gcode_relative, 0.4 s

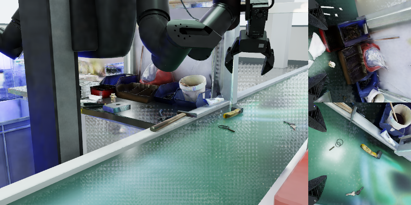R 273 -427 217, 47 26 -85, 43 -90 -3, 92. L 269 438 241, 75 -33 -58, -40 -92 1, 92. Camera -711 -795 364, 77 60 -24, 61 -79 0

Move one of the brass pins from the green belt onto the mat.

T1 G91 G1 X28.4 Y32.4 Z-59.4 A-5.8 B7.8 C13.5 S92.4
